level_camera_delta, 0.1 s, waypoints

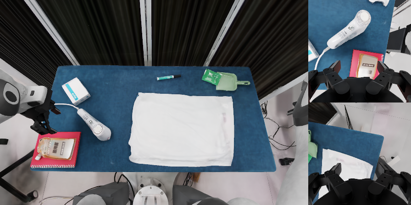R 497 553 137, 0 100 0, 19 0 -98, 85. L -404 673 182, 22 96 -18, 16 -22 -96, 85. Camera 858, 1 93 38, 100 -1 0

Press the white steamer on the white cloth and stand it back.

R499500499499500499501 L515495512509521507501
